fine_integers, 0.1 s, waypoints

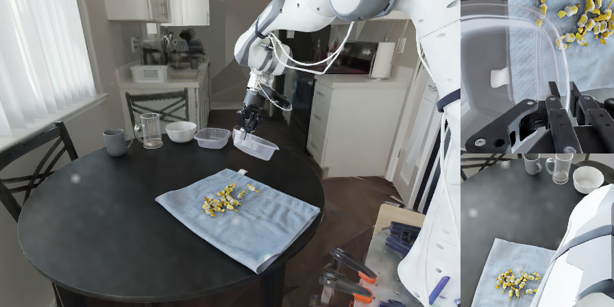R 599 -196 173, 5 39 -92, 15 91 39, 15. Camera 133 572 507, 52 -75 -41, -82 -57 0
59873,-19620,17261,2443,30454,6262,1515

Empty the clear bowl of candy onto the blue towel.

60425,-23908,14482,2504,31160,2444,50
